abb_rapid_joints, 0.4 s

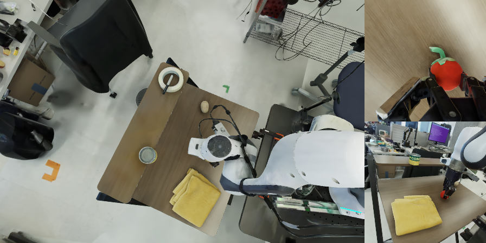R joints 7 45 0 -117 -1 163 -47, 563 72 25, 0 0 -100, -82 58 0, 39. Camera 643 166 949, 9 -21 -97, -92 -38 0
MoveAbsJ [6.5,44.7,0.2,-117.1,-1.3,162.8,-47.0], vmax, fine, tool0;
g_MoveTo 38.5;

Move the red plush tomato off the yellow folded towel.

MoveAbsJ [8.3,41.8,-0.4,-116.2,-0.1,159.1,-42.7], vmax, fine, tool0;
g_MoveTo 0.0;
